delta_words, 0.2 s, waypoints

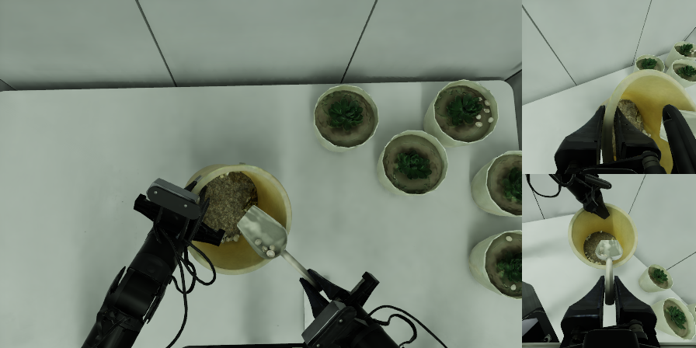R 79 830 -37, -55 54 64, 63 -24 74, 11. L -105 844 104, 28 66 70, 92 3 -40, 11. Camera 1146, 0 99 16, 100 0 0

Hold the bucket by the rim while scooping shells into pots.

R right 35 up 1 away 3 tipaway 3 cw 6 tipleft 4 close 11 L left 8 down 39 away 16 tipnear 9 ccw 1 tipright 10 close 11
